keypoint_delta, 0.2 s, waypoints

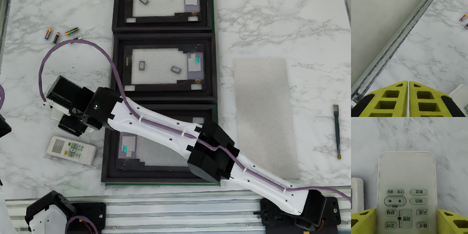R -303 801 262, -56 81 18, 36 4 93, 54. L -452 652 215, -41 65 64, 84 0 54, 0. Camera 856, -2 95 30, 100 3 0

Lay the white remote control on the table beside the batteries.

R493515500501498523495493500 L501501500498499500499499499
